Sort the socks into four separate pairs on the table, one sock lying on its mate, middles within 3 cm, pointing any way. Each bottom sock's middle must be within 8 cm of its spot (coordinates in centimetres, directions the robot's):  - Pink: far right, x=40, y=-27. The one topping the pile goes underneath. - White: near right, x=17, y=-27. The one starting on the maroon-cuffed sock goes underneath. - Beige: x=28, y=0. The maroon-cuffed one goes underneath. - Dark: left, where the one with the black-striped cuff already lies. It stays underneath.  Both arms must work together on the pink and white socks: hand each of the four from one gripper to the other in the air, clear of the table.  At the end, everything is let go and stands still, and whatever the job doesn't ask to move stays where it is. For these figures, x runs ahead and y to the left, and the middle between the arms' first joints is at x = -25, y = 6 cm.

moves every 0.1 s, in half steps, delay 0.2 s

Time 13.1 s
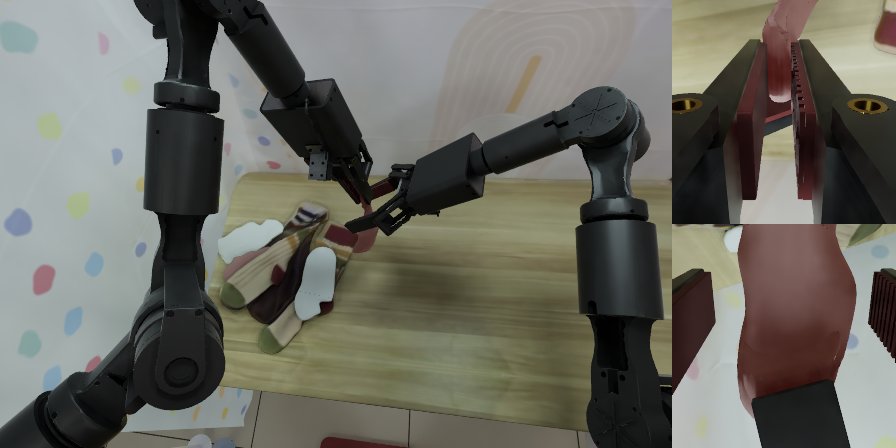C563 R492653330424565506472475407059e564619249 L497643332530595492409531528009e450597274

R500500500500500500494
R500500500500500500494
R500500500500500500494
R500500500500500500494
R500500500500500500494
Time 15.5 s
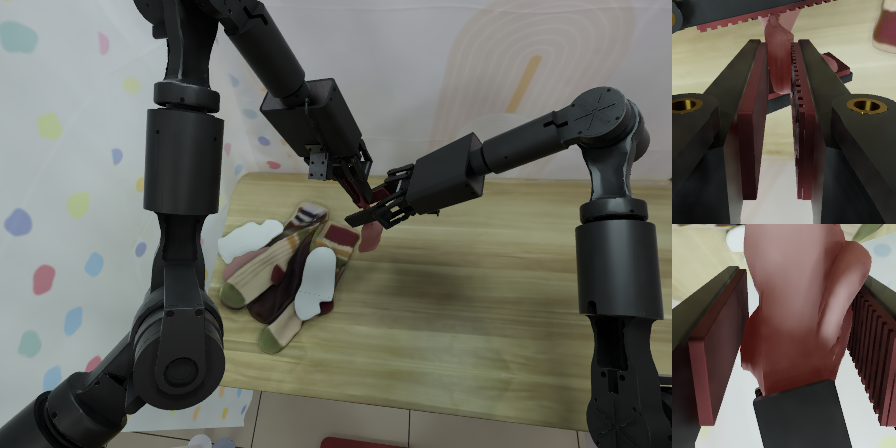C563 R492653330424565506471475408036e564619249 L497643332530595492409531527009e450596275

L500500500498500500526
R500500500500500500507 L500500500498500500508
hold
hold
hold
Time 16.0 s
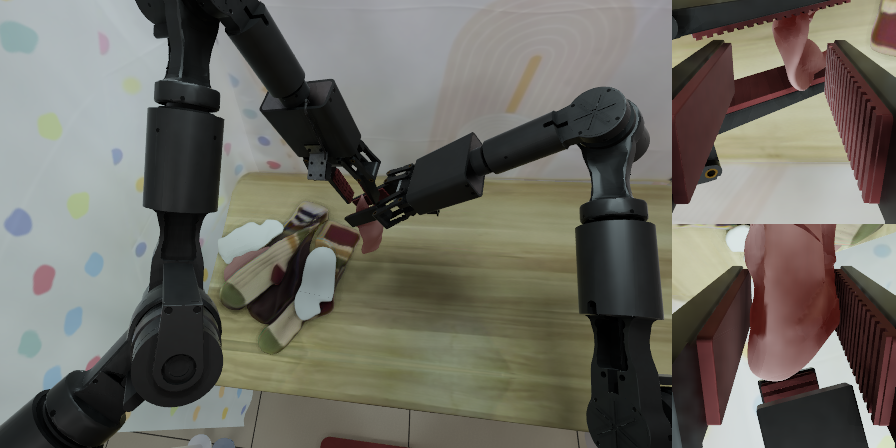C563 R492653330424565506471475408032e564619249 L497644332530595491409531528038e450596275

hold
hold
L494494503
L487488506
R518500500501498494500 L473480509502504500500
R536500500501498488500e530500516 L461476511502508502500
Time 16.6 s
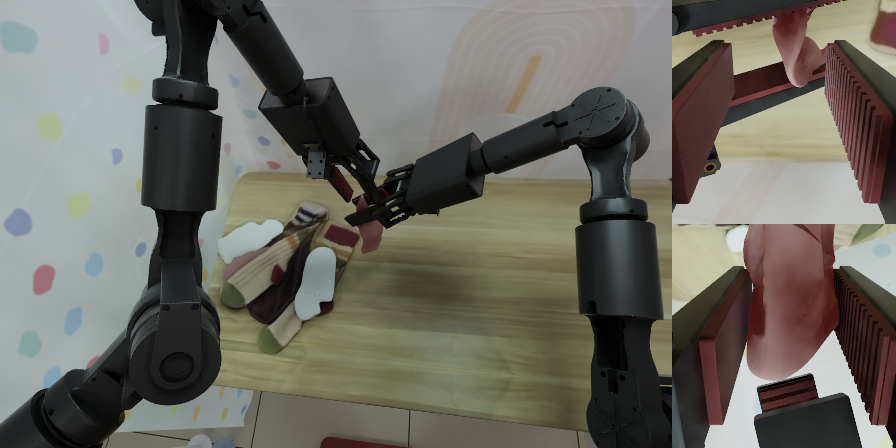C563 R492653330424565506471475408032e564619249 L496643332530595491409531528038e449596276

R574500499503496473500e544492527 L453492512503526506521
R607502499505490461500 L451508512505544507521
R629498502506490453500 L453530510511562509534
R641496503506490449500 L455548508517574510523
R645498503506490449500 L454564506518576512522
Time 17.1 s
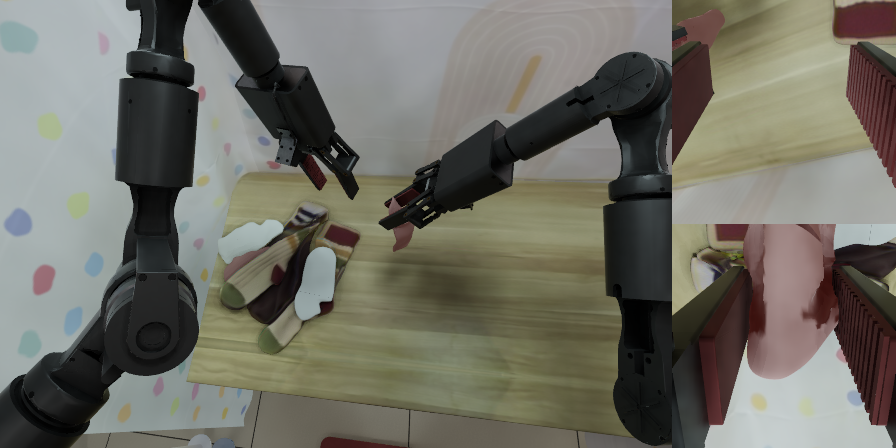C563 R513655329444583503472484405032e573616255 L484642335522597488424524560063e443594280

R647496502506492451500 L454572506516578514511
R646502505505492455500 L454582506512578513506
R644510507505492459500e538492512 L456590505509580511500e499558478
R642516511504496465500e541504507 L458588505513572508500e504572465
R641520513503498471500 L466582502513562505500
